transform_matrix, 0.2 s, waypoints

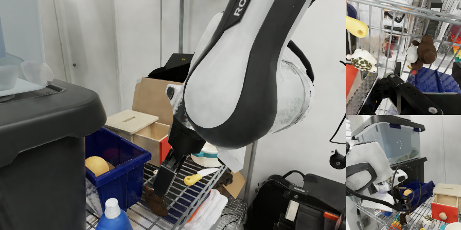R 587 36 81, 34 7 -94, -28 96 -3, 74. Camera 351 325 377, 57 -74 -35, -79 -61 2
matrix: -0.898 -0.279 0.340 0.587 -0.273 0.960 0.065 0.036 -0.345 -0.034 -0.938 0.081; gripper: 0.074

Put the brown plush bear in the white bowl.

matrix: -0.899 -0.274 0.343 0.604 -0.269 0.961 0.063 0.040 -0.347 -0.036 -0.937 0.040
